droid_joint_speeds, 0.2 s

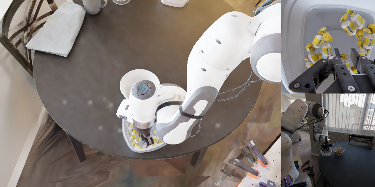R joints 10 43 13 -119 -26 160 -24, 496 248 14, 0 -1 -100, -94 34 0, 26. Camera 163 580 1082, 38 -37 -85, -69 -72 0

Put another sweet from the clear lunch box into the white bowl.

[-0.05, 0.01, 0.03, -0.01, 0.02, 0.01, -0.04, 1.00]
